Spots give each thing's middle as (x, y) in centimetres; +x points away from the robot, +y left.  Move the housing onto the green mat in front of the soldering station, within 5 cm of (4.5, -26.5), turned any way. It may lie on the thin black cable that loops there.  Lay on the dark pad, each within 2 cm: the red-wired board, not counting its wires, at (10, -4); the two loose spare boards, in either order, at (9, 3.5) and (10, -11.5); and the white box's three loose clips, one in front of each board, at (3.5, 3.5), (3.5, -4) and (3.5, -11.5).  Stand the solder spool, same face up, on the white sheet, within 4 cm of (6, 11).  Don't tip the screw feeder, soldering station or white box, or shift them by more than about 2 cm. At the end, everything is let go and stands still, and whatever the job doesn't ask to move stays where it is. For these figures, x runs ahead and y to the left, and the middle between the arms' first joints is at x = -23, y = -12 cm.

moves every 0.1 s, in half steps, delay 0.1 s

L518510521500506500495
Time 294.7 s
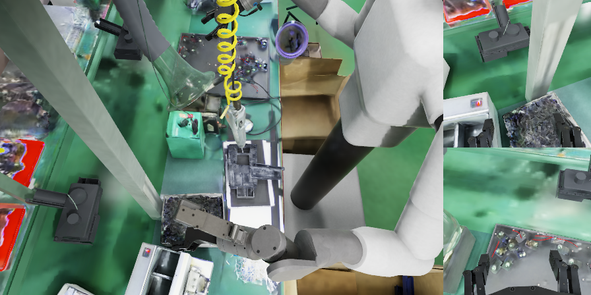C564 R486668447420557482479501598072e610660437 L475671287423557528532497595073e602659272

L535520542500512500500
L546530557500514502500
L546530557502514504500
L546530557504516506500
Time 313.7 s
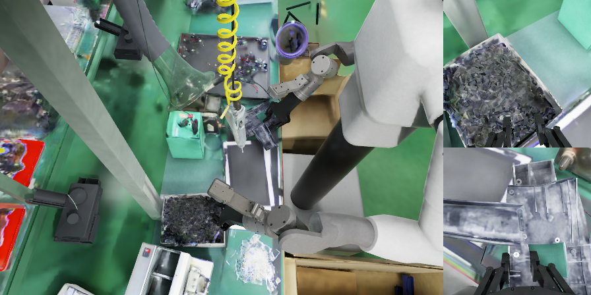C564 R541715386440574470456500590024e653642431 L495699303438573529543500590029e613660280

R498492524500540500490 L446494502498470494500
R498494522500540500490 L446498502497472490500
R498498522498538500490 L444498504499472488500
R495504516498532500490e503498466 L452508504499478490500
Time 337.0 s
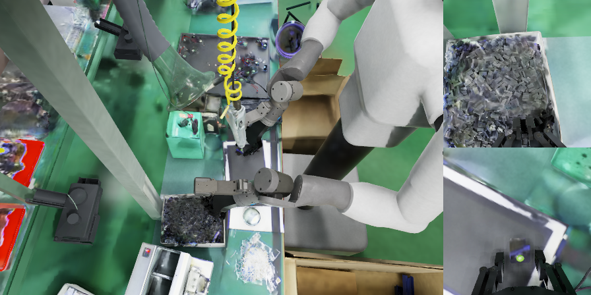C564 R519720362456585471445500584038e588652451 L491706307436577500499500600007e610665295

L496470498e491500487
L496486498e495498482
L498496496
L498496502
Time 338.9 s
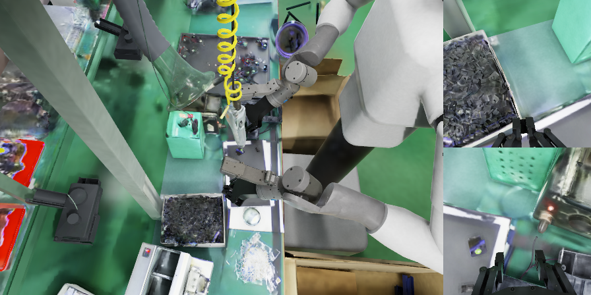C564 R516708380437575480469499595038e601647461 L505699318434572522531499595007e619654271

R495488569496508506500 L544510527500530502494
R489488573498506504500 L542514525498530500494
R489490569 L542518527498530498494
R481492570500504502500 L540520527498530500494
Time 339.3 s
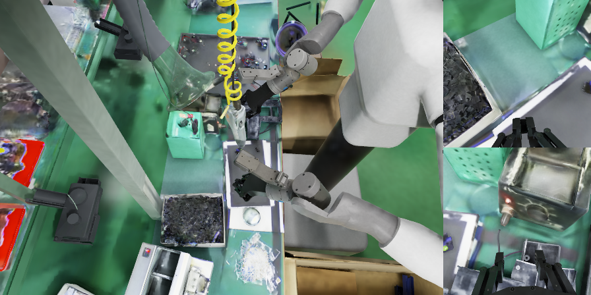C564 R516707396434573482474500597038e607639470 L513701325440571538553500585007e620646259

R479496568502506500500 L542526525498530498494
R475498568500508500500 L544532525498530496494
R475498570500508500500 L540530525498528498494
R473498570502510498500e509480513 L540530527498526498494
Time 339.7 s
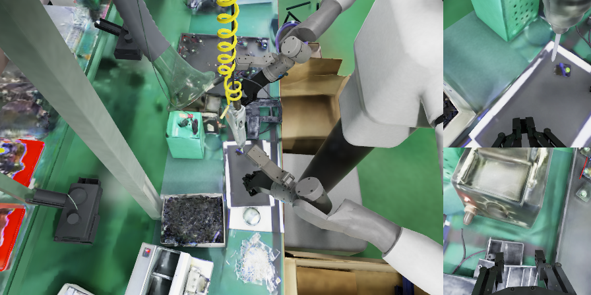C564 R513709409435575485478500597038e608632475 L522706331450571549570500572007e616641252

R471498568502510498500e507486510 L540530529498526498494
R473500566500508496500 L538528529498526498494
R473500570502508496500 L538526531498524498494
R469496570502510498500 L529520536494524496494
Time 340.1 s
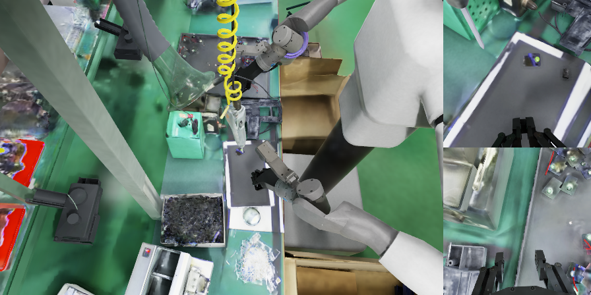C564 R509710423438578490484500599038e608628478 L529711338460572556581500558007e612640249

R469496568502508498500 L521514543492524495494
R469500566502508496500 L503518534492516497494
R470500558502508496500 L496524522494508496494
R475496542 L495524510494504496494
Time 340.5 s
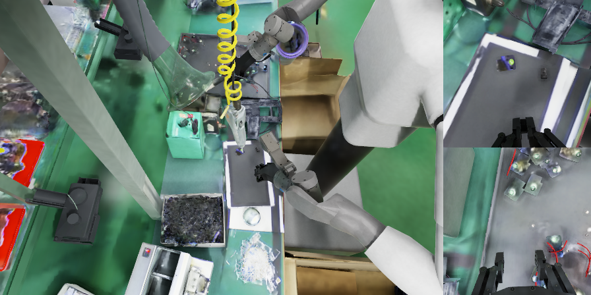C564 R505712436441581494489500599038e607625479 L532715344469577556588500548007e606643251

R480502532500504500500 L496518506
R484508525e501514492 L498514504
R483510519500504500500e501516492 L500512502
R489508513 L500508500
